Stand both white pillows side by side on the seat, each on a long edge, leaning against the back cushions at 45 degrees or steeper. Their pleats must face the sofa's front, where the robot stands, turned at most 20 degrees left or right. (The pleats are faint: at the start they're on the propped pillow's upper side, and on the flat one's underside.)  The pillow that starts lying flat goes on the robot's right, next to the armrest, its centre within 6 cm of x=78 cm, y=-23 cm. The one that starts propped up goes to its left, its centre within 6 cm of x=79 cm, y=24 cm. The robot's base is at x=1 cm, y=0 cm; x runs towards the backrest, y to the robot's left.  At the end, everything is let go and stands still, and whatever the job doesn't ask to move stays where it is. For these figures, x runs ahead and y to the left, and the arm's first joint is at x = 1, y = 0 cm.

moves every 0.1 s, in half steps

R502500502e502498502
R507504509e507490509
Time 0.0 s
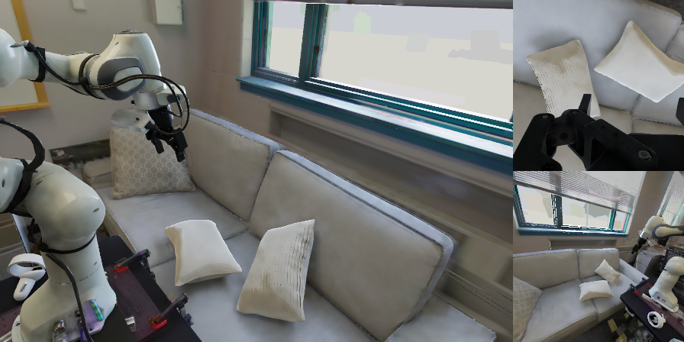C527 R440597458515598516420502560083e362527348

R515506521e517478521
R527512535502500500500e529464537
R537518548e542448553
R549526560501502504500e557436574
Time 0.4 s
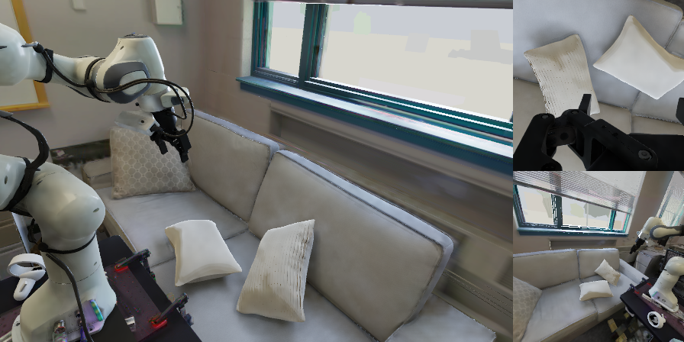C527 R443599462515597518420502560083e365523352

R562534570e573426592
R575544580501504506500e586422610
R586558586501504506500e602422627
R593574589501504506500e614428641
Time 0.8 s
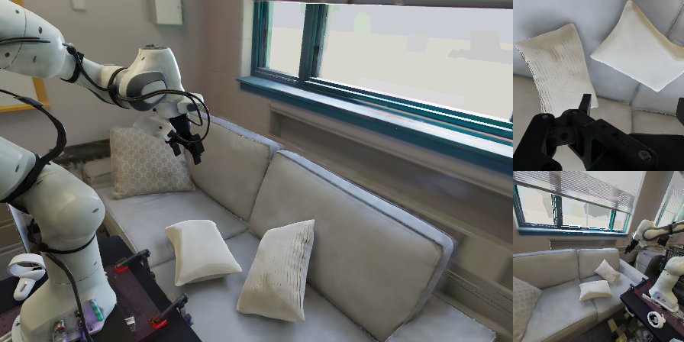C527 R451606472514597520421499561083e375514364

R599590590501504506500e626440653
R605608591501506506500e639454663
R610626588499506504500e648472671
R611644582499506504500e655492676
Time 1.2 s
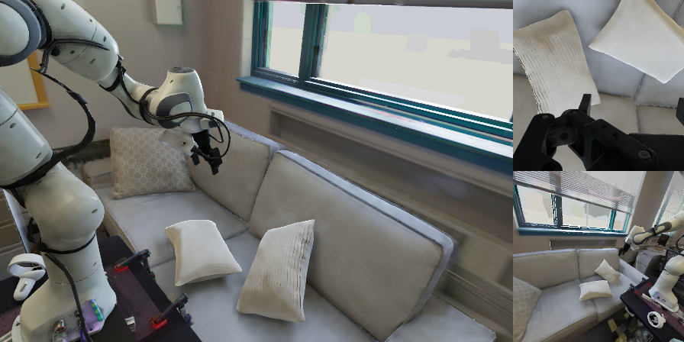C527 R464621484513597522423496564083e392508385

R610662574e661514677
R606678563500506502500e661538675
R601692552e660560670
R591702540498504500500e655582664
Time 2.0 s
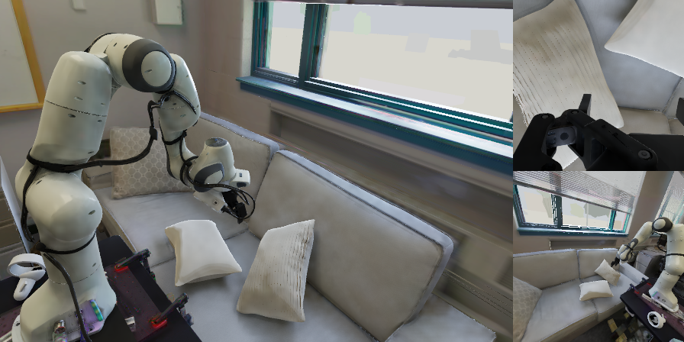C527 R485677490514597520428496569083e433527427

R538700474499506496500e603646593
R528688466501506496500e589648577
R518674462501506496500e577644563
R510658459501504496500e563636548
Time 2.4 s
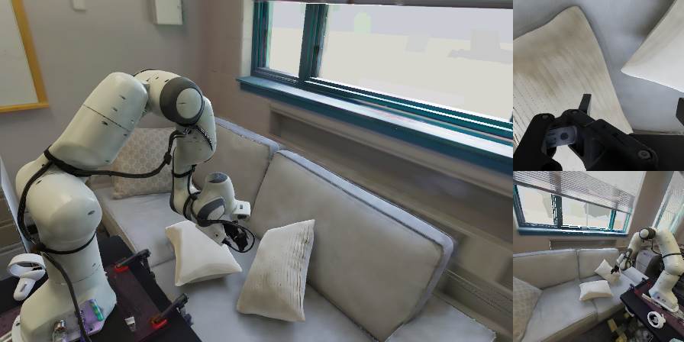C527 R487702484515597518430498571083e444544438

R506638458e553626538
R504618462501502494500e540610528
R505594466e531592519
R506572473e523572512
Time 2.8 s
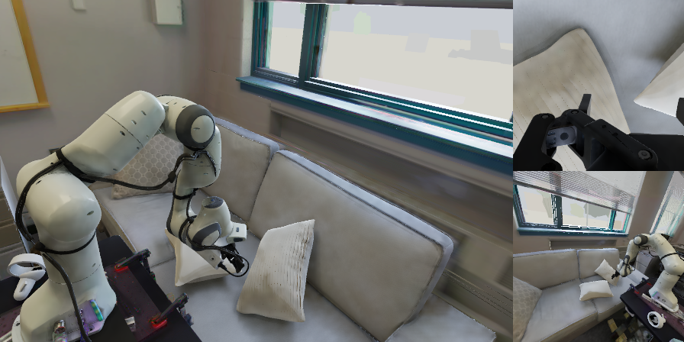C527 R485722476517597518431499573083e451562444

R509546483e515548506
R513524492e510526502
R514508500
R514498502
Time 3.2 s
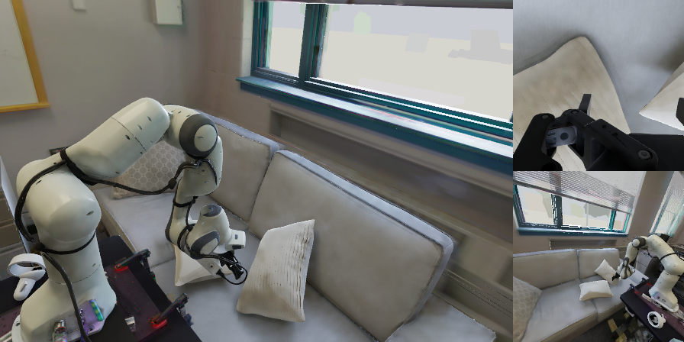C527 R485727475518597518431499573083e452567445

R512496502
R510496500
R508498499
R507498497
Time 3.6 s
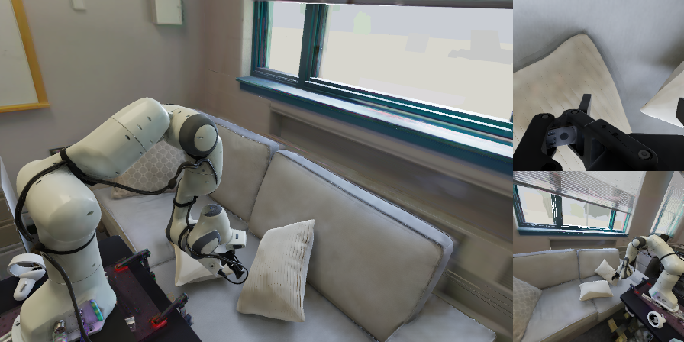C527 R486727475518597518431499573083e453567445

R504498499
hold
hold
hold
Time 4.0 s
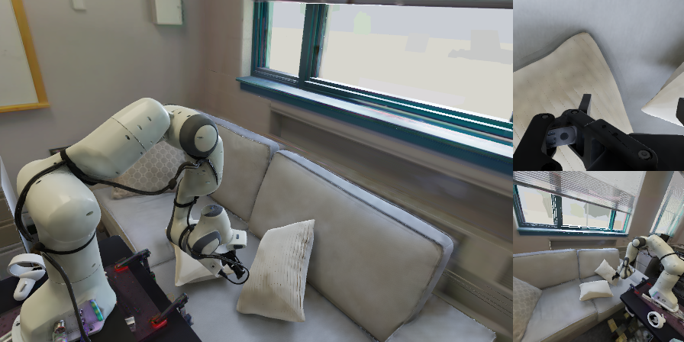C527 R486727475518597518431499572083e453567444

hold
hold
R500518500498500500460
R502536502498500500460
R504562503498500500460
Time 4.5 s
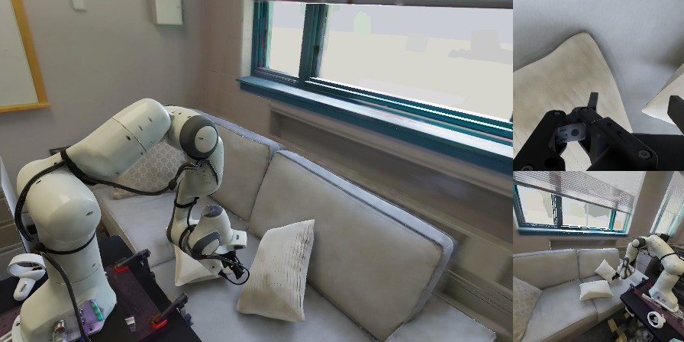C527 R486727475518597518431499572070e453568444

R506586503498500498460
R507600505498500498460
R509608507500500498460
R511610510501500496460
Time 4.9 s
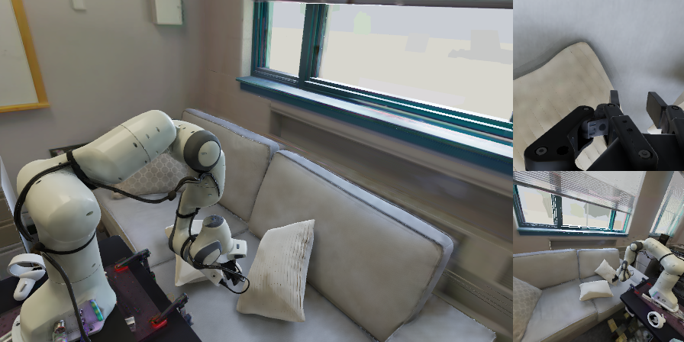C527 R486740475518597517430500572026e454580446

R513608510501500496469
R517602509501502496478
R523596510503502494488
R544570505505506493500
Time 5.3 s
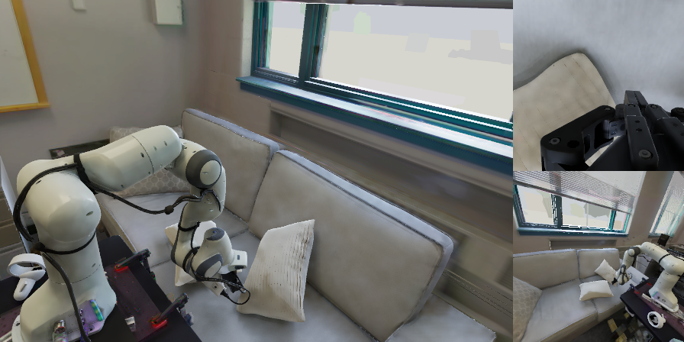C527 R488753475518597518430500572000e455593446

R563546500505510491500
R580524492507514491500
R589512489507518491500
R589506489509518491500
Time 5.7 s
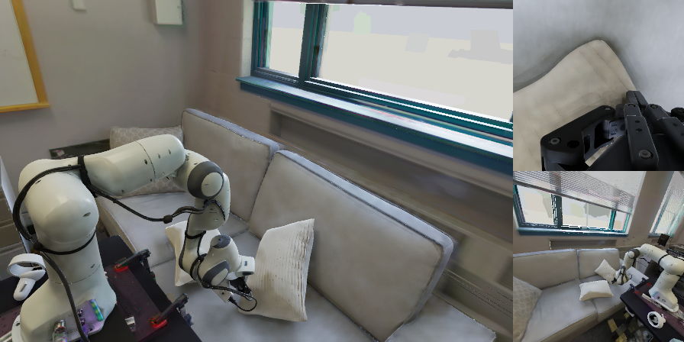C527 R499756474524595520434501575000e457599442

R587506489509518491500
R584508493510516489500
R589508500510516487500
R594506510512514486500
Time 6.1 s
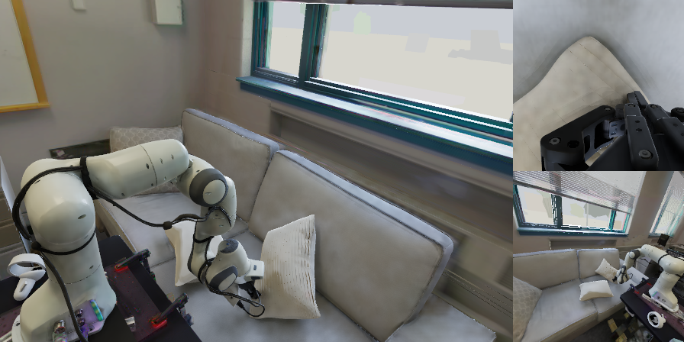C527 R510756471529594520439501579000e460602438

R598504519515514484500
R592504534515512482500
R584502547515508482500
R565504565515504484500
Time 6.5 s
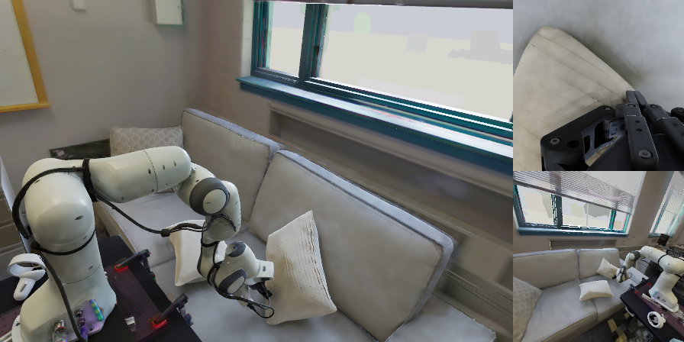C527 R522756474536590524441502581000e461607435

R551506577515500484500
R537506587515498484500
R522508590514496486500
R511508575512498490500
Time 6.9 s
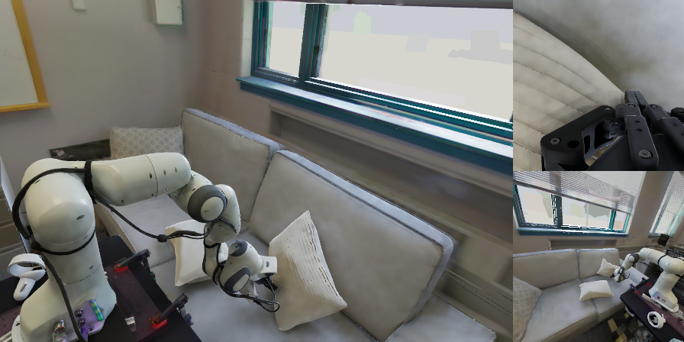C527 R528755484541586530439502579000e459613436

R512508567509500491500
R515506557507500493500
R518504551507502495500
R517504547505502497500
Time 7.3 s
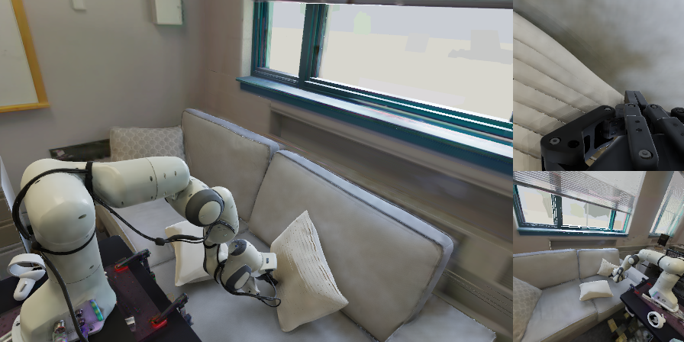C527 R529755490543584534437502577000e457617436

R513506534
R512506530
R514504528
R515502531502504502500
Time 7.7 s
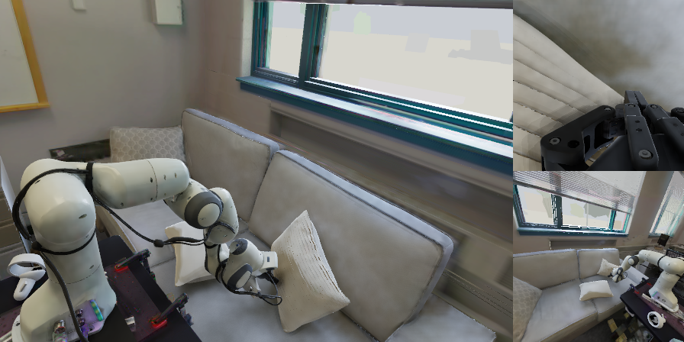C527 R530755492543583534436502577000e456618436

R517500533
R521498536502504502500
R515500531
R507506523
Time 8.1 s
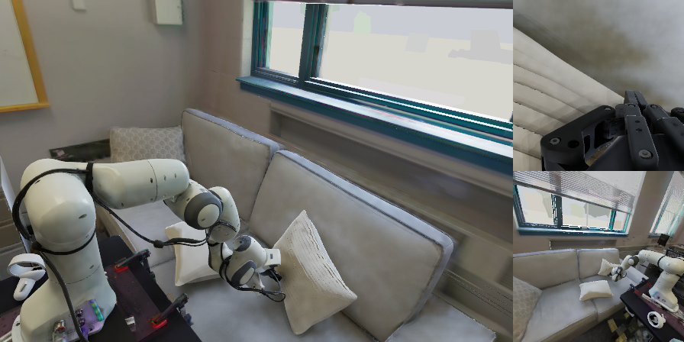C527 R534754495543583534436502577000e456619436

R499508518
R496510516
R494510513
R494508513
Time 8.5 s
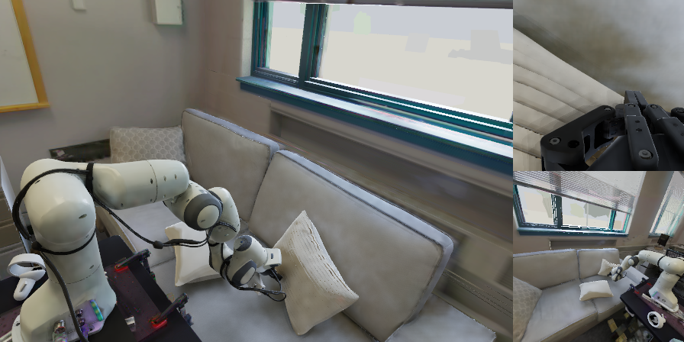C527 R534754496543583534436502577000e456620436

R494508513
R494506511
R495506507
R495504503
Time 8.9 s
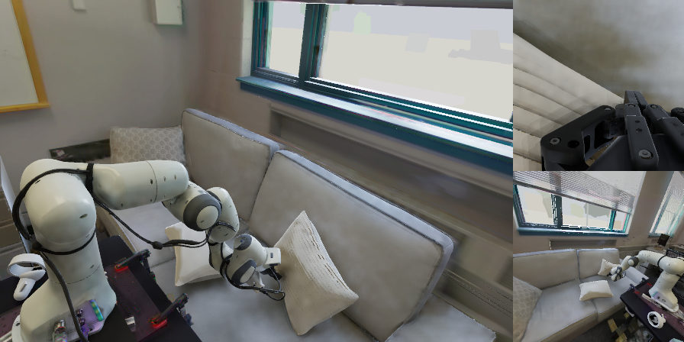C527 R533755498543584534437501578000e455620436

R496504499
R499502496
R501502496
hold
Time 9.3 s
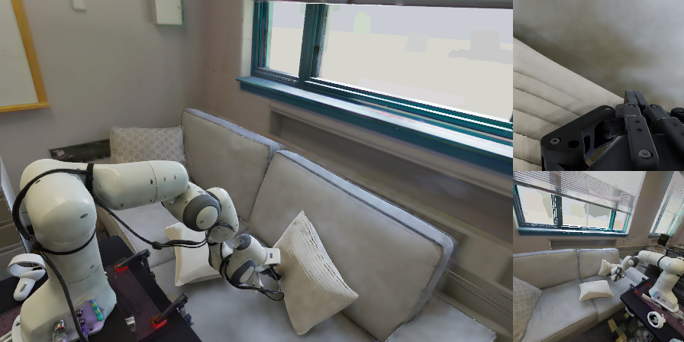C527 R533755498543584534437500578000e455620437

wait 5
R489496482493496503500
R479492468489494506500
R462484444480488511500
R449472425473482516500
R450466430474482514500
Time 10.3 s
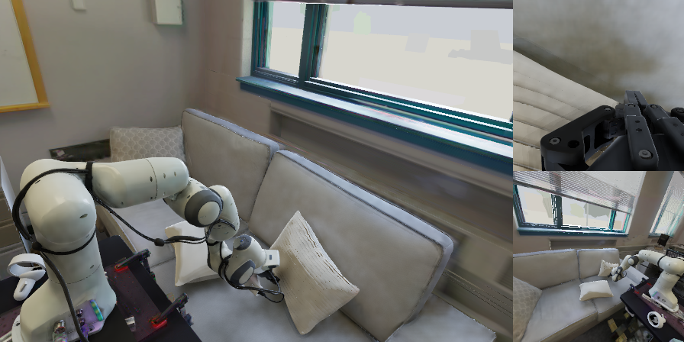C527 R530756492539587530435503576000e456616437

R466450420472478512514
R477440411472472508513
R484436408475470506510
R493430404475468502515
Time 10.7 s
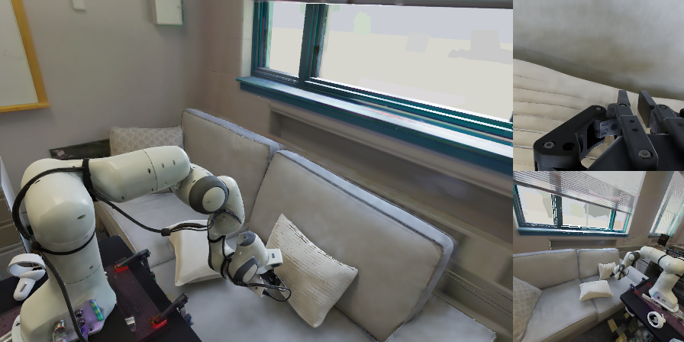C527 R530751482535591524427510568013e461606436

R499428403476466500514
R497428404476464500514
R489440429482472501506
R488440431484472502514
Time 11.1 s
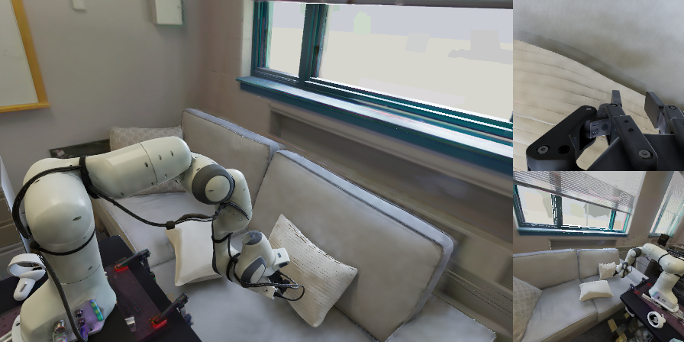C527 R534745470534592519420518557029e465596433

R489440429482468501514
R494436420480464501512
R492444434484472502500
R502448432484472502512
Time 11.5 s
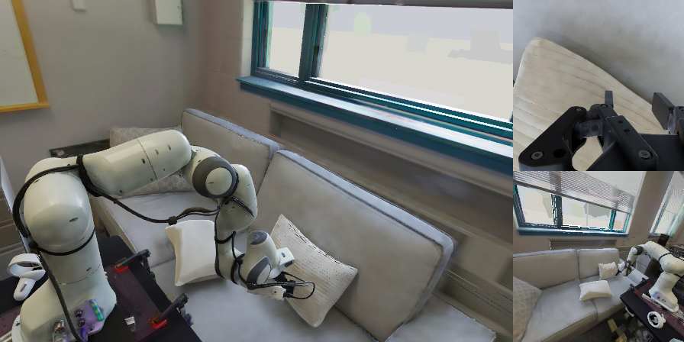C527 R537739460533593516414524544042e468590429

R509452431482468499512
R513456429482464499511
R527468427482462497511
R537480429483462495508
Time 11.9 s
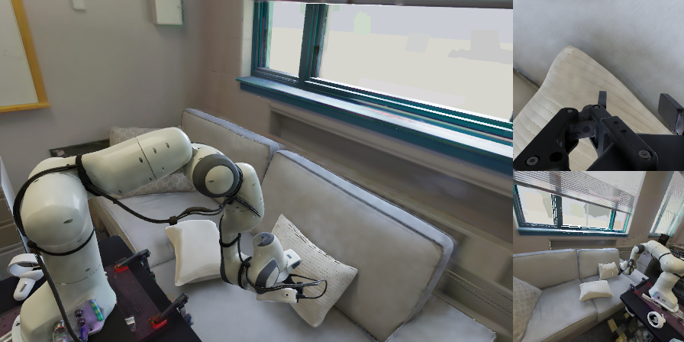C527 R542736449533593513409529529056e471586423

R544488436483462493509
R556494442483462491511
R563500447483460491508
R564506451483462491506
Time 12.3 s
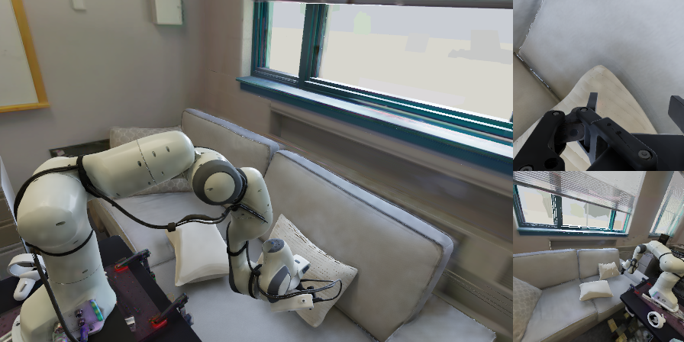C527 R549734440535593510407533513071e474586417

R564512453485462492508
R556514462487464492508
R549514471491468493506
R542514478493472493500
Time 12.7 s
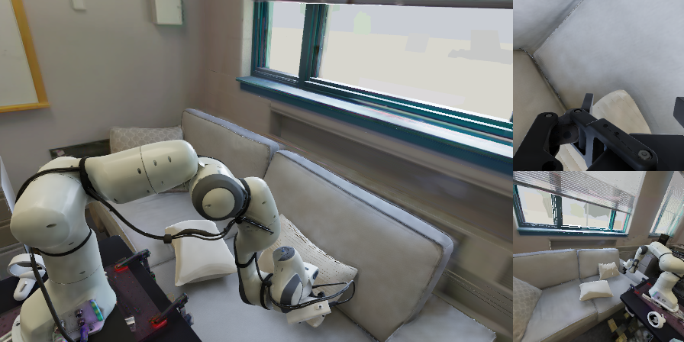C527 R560735430537592507408538495079e476590408

R532512487495476495500
R527510494497480495500
R523506497496482497500
R518504501496484497500
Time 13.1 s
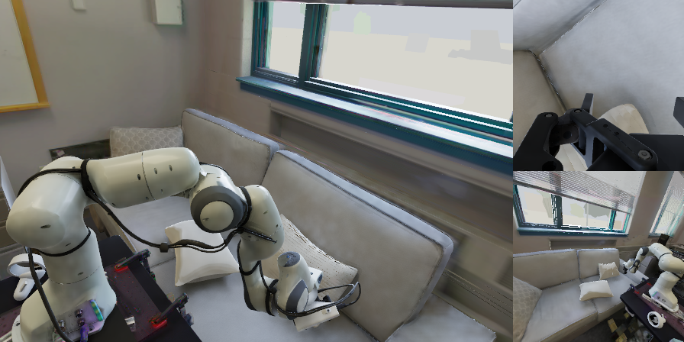C527 R564737427539592507409539487079e477594403

R516502500498484498500
R514502500498484498500
R512504498498486498500
R510504498498486498500
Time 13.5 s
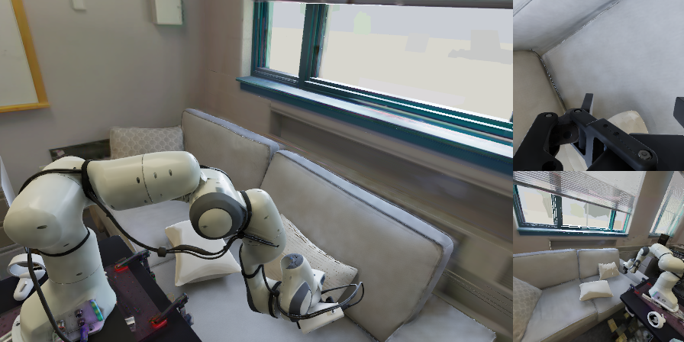C527 R566737425539592507410540483079e477595401

R506502503500488498500
R503502509500490498500
R498502512502492498500
R498500514502492500500
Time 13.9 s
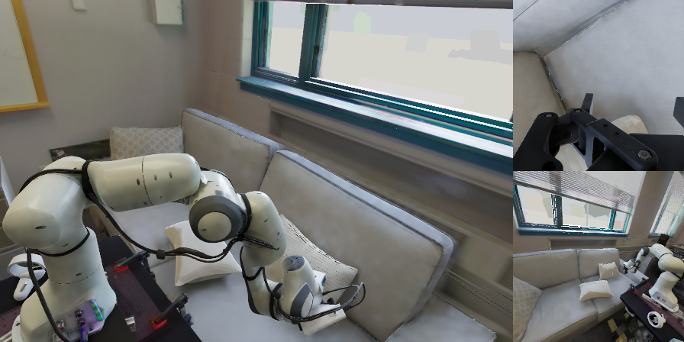C527 R567737424540592507410540482079e477596400

R496500514502492500500
R496498512502492500500
R497500508
R497500504
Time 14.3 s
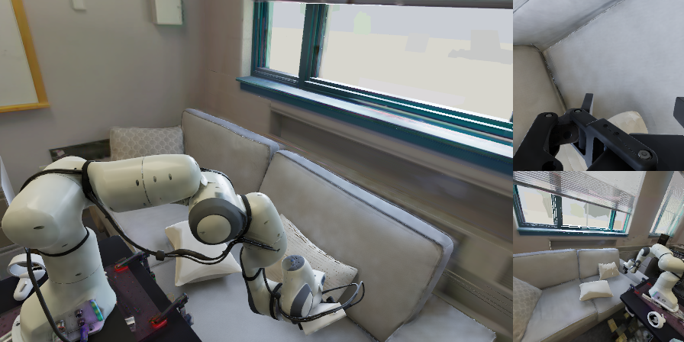C527 R567737426539592508411540479079e478596399

hold
hold
hold
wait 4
R502518502499506504500
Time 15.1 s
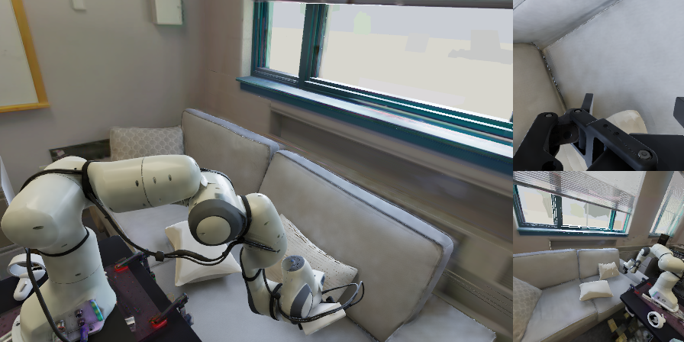C527 R567737426539592509411540479079e478597398

R503536505500512510500
R507564509501518518500
R512584512503524523500
R513568508503520517500
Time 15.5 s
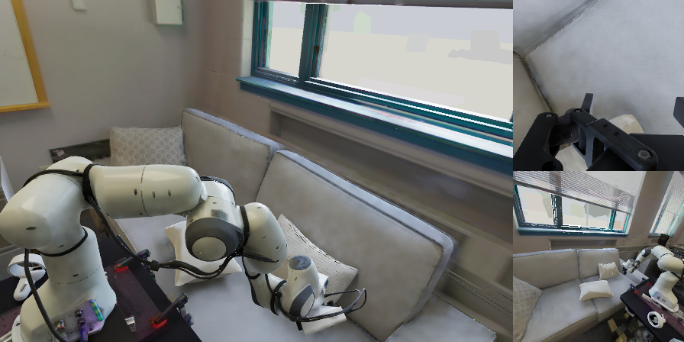C527 R567743427532595505407532484079e477602395

R515578510505520517500
R512586514505522519500
R505578535504516515500
R498564554503508509500
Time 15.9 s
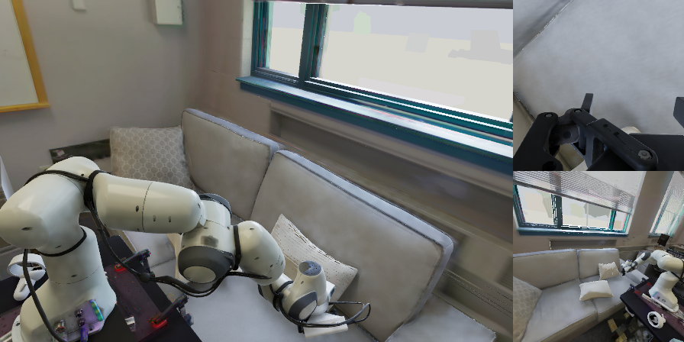C527 R567754429522597505403523495079e474616394

R482548574503504505500
R472534589504504501500
R477520573
R472512575502506500500
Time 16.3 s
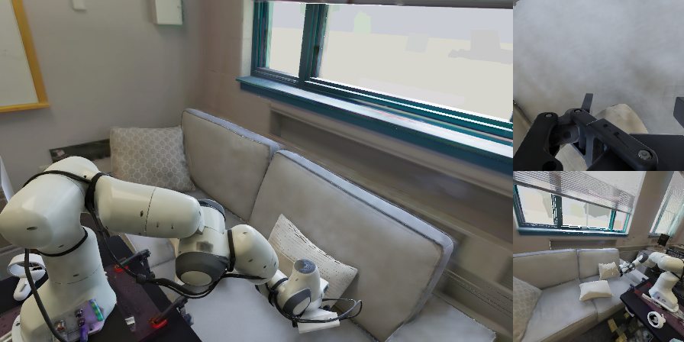C527 R564759439521598507402521495079e470623399

R468510576504510499500
R472508564504510499500e494494552
R462510575504512499500e491490557
R455510584504512499500
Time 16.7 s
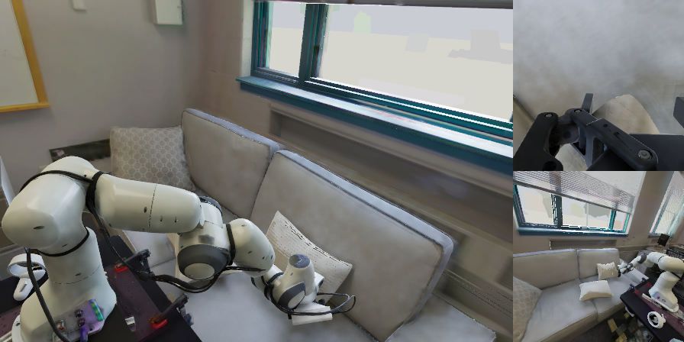C527 R561760448522597508402522500079e469623404

R456508572504510499500
R452504574504510499500
R448500573506510499500
R452498561504508499500
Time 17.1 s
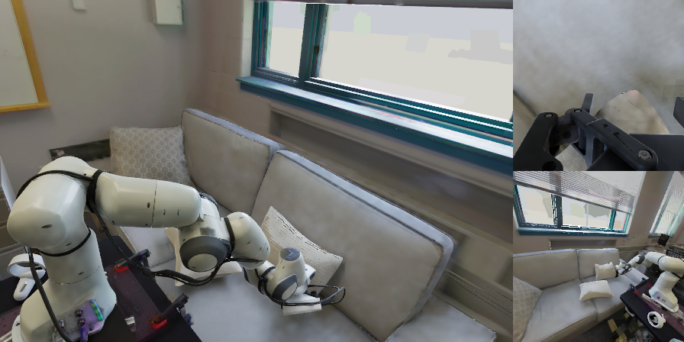C527 R555762459523597511403523504079e467623410

R445494566504508501500
R441488570504508501500
R446486560504508501500
R444484564504508501500
